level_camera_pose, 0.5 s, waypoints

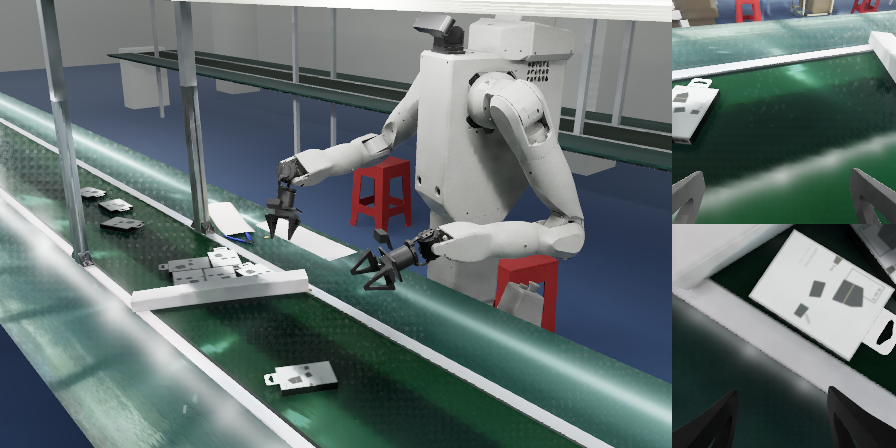R -178 770 1998, -11 86 -49, -96 4 29, 55. L 66 728 1579, -89 34 -30, -33 -2 94, 89. Camera 879, 0 34 94, 100 0 0
R456693750489586451404504529055 L517682645411534470467498594089

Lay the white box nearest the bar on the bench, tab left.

R441693749503597475400502496055
